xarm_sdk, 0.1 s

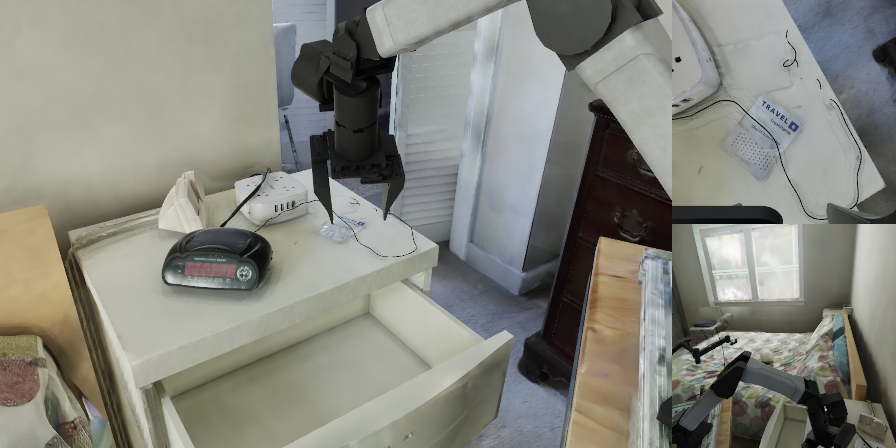R 473 87 249, 29 -21 -93, -49 -87 4, 73. Camera -84 498 617, 73 -49 -49, -56 -83 0
arm.set_servo_cartesian([473.2, 86.7, 249.0, 177.3, -20.7, -28.7])
arm.set_gripper_position(839)

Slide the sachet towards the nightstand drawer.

arm.set_servo_cartesian([493.0, 80.7, 264.8, 179.2, -24.2, -31.4])
arm.set_gripper_position(847)
